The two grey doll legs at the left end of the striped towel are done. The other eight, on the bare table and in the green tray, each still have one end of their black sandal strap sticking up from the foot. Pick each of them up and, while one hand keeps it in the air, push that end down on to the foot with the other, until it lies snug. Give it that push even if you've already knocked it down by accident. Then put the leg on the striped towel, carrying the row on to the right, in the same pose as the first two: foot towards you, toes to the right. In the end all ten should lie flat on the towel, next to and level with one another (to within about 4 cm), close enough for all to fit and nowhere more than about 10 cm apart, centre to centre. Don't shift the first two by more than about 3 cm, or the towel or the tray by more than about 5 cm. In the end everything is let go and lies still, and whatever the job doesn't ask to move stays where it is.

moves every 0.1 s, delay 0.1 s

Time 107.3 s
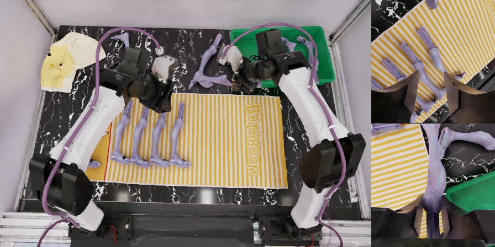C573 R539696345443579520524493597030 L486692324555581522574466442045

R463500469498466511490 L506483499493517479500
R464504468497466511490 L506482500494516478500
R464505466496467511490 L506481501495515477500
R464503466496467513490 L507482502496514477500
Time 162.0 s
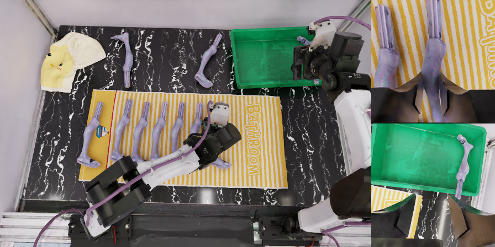C573 R595683358495567574597487519061 L528724310520572567598489482026

R538513516487516502500 L496502501
R533513512488514501500 L498500502
R532519508487514501500 L498500501
R528522504487512501500
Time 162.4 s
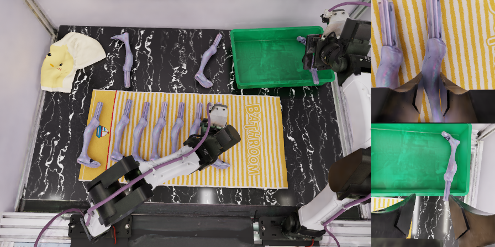C573 R606684365503571570599489507061 L527724310519571568598490483026

R528522507488512501500
R527522504489511501500
R521523500490510501500
R514522498492507501500
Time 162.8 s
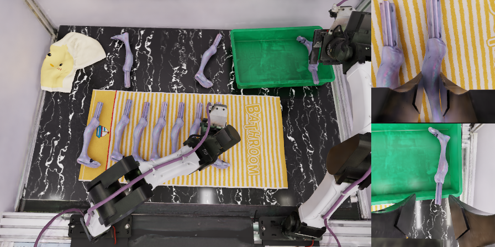C573 R614688369509575565599490499061 L527724310519571568598490484026

R510520497493506501500
R509518499494505501500
R509517500495505500500
R509516500495504500500
